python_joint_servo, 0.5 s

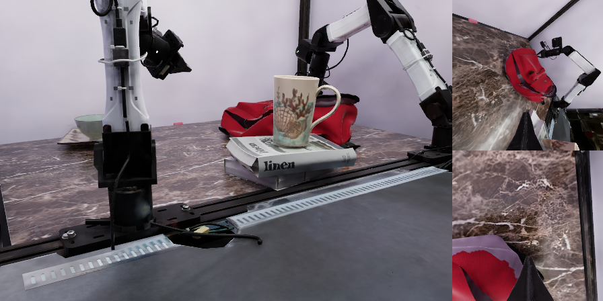R joints 2 130 110 -50 3 7, 524 -416 62, 33 -5 -94, -14 -99 0, 0. L joints -22 92 67 -8 43 -30, 368 129 219, 31 -86 -41, -43 -51 75, 0. Camera -552 563 269, 83 -49 -25, -51 -86 -1
right.servo_j([0.037, 2.264, 1.924, -0.879, 0.049, 0.116])
right.gripper.move(0.000)
left.servo_j([-0.379, 1.613, 1.167, -0.142, 0.747, -0.525])
left.gripper.move(0.000)

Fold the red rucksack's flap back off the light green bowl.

right.servo_j([0.126, 2.296, 1.947, -0.914, 0.079, 0.224])
